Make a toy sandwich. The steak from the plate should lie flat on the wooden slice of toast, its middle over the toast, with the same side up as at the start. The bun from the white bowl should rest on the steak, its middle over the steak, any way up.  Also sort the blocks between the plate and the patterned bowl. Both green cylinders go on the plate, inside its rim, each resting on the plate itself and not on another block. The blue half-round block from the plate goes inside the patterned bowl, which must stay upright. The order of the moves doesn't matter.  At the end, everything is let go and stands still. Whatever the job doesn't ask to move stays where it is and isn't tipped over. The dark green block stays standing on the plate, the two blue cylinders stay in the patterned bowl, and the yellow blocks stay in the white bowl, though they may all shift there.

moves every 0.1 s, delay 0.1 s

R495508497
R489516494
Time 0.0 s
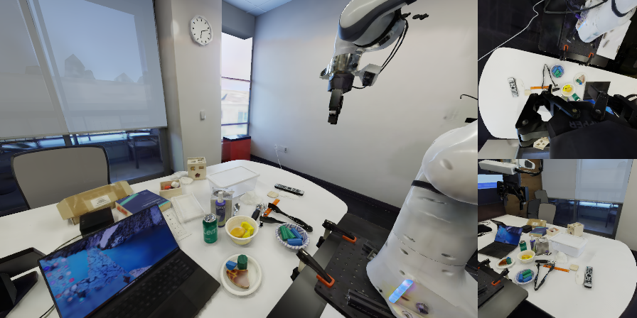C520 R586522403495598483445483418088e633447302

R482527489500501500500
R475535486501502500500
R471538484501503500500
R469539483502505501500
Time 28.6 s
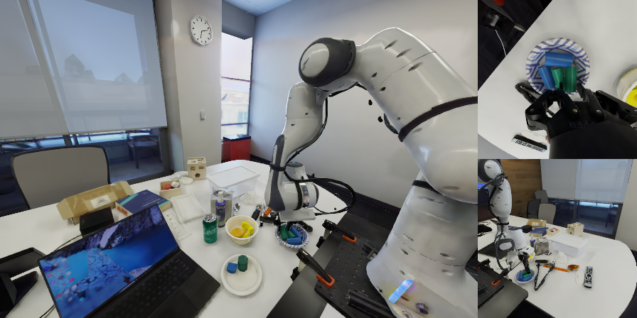C520 R558644406504599511400505492032e563479376

R500500500500500500469
R500500500500500500472
R500500500500500500472
R500500500500500500472
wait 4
R501493498
R502486496
R502480496
R502474496
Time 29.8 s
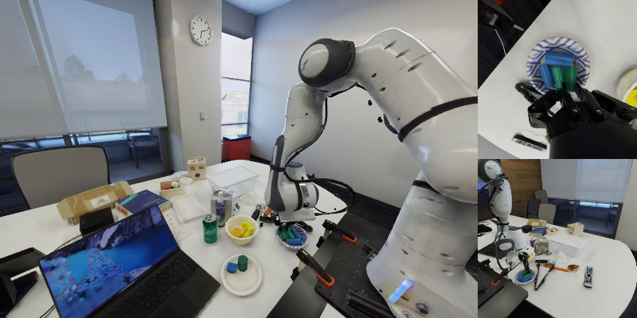C520 R558644406504599511400505492029e563479375

R501469494
R500467492
R498465488
R496463485
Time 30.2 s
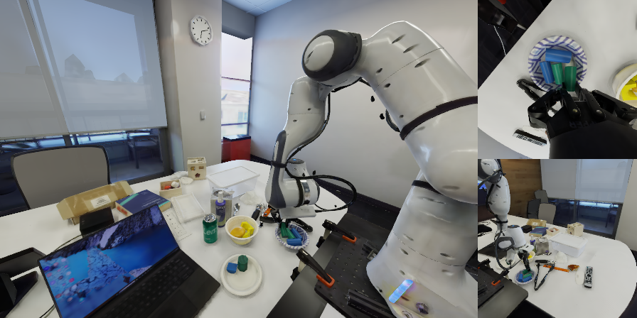C520 R557640407503599513400505491029e564475373

R497469485
R499476486
R502483488
R505488491498502499490
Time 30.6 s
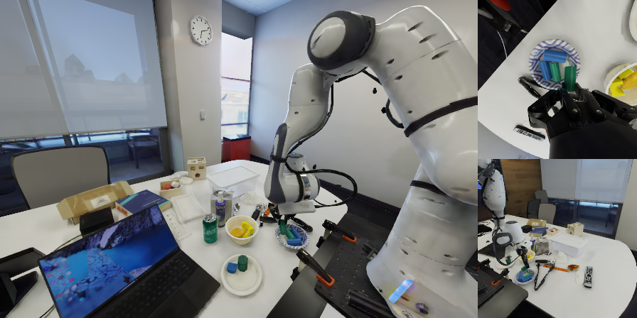C520 R555634405503599513401505490029e563470367

R506490493498503499490
R505490493498502499490
R502490494
R500492495
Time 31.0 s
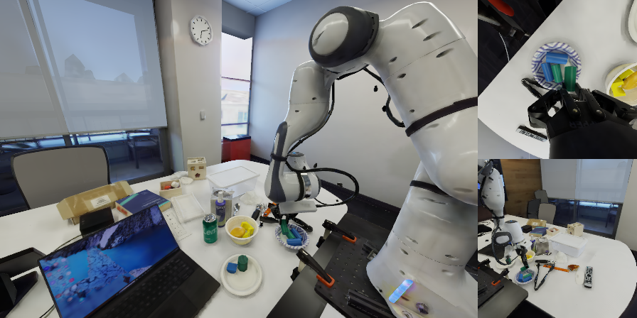C520 R557633404505599512400505492029e563468365

R500495497
R501498499
R502501501
R502502502
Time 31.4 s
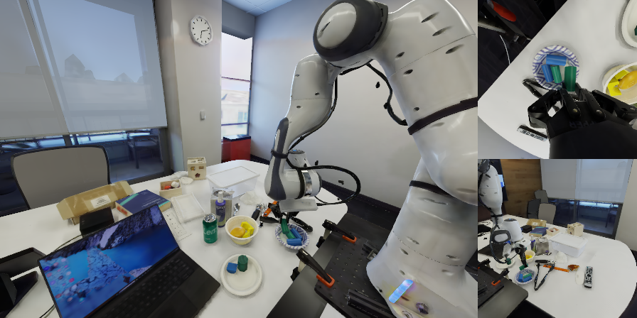C520 R556631403504599511400505493029e564466363

R501503502
R500503502
R500503502
R500503501
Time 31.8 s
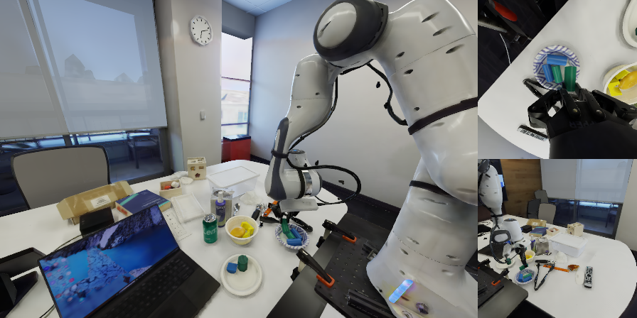C520 R557631403504599511400505492029e564466363

R500503501
R500503502
R500503502
R500502502
R499502502
R498501502
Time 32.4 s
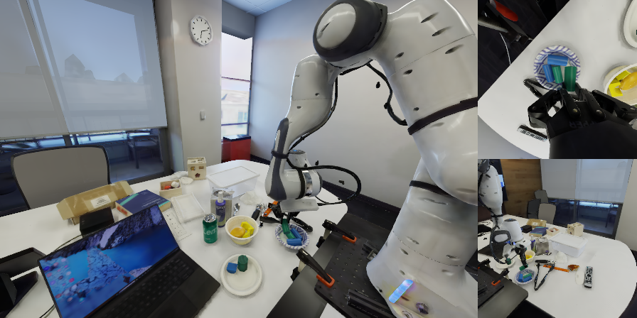C520 R557631403505599511400506492029e564466363

R498501502
R498501501
hold
hold
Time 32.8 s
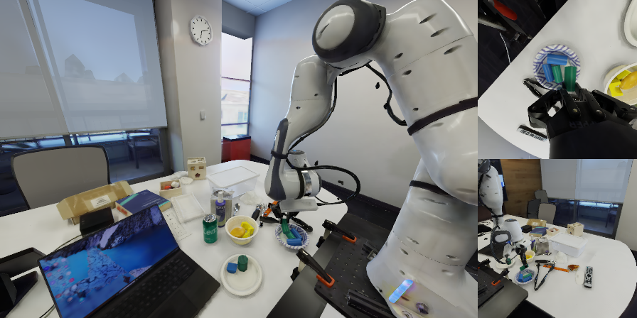C520 R557631403505599511400506492029e564467364

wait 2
R493500493
R487500486499501500490
R477500476497503500490
R469501468494504500490
